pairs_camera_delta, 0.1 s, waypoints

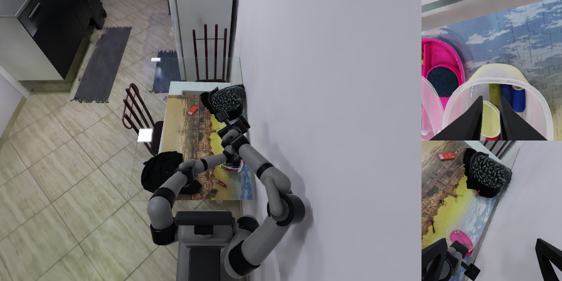R 102 -72 1049, 1 -39 92, 80 -55 -24, 89. L 166 151 1430, 24 49 84, -21 87 -45, 17. Camera 1352, 0 -51 -86

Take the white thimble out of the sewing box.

R: position x=-1 y=+1 z=+0 rotation rx=+0.0 ry=+0.0 rz=-0.2 | L: position x=+3 y=+10 z=+16 rotation rx=+0.2 ry=+0.4 rz=-0.1 grip=+1
